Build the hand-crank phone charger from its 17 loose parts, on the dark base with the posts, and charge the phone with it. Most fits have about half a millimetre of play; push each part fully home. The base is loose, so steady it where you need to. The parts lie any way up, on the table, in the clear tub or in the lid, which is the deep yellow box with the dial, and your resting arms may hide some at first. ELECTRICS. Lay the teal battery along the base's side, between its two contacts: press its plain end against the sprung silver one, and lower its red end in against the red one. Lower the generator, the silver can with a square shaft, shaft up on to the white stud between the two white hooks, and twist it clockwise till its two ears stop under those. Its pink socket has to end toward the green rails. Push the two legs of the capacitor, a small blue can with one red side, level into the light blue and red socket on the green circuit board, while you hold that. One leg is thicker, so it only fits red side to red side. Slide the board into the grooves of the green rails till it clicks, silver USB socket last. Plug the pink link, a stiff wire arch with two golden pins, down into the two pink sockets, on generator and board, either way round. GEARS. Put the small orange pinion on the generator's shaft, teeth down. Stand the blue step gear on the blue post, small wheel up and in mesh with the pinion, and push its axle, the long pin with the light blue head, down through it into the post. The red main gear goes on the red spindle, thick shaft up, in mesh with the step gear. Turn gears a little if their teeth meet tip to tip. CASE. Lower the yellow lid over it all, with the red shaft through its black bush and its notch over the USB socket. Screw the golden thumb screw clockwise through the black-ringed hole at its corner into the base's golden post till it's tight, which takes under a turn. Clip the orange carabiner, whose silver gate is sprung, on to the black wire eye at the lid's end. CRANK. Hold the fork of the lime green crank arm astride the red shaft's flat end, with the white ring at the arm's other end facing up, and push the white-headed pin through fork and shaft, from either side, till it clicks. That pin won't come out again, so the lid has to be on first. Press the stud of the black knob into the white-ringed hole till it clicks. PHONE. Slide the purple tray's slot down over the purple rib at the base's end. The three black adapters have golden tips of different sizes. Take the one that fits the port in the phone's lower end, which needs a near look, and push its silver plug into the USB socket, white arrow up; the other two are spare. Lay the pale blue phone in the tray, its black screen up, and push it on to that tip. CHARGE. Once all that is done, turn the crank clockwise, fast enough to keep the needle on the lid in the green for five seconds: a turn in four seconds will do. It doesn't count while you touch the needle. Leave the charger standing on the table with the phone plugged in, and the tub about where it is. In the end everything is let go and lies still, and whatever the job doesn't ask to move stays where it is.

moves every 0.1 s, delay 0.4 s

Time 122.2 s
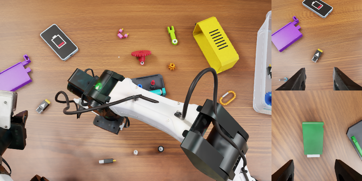C572 R490711298500600499540501591048 L432682295508571570599500488031

R500519498
R503518496
R503515497
R501512499
R502512499
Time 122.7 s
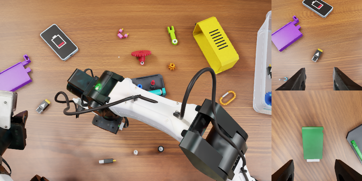C572 R489713298499600500540500591048 L432682295508571570599500488031

R503512498
R503512498
R502512499
R502509499
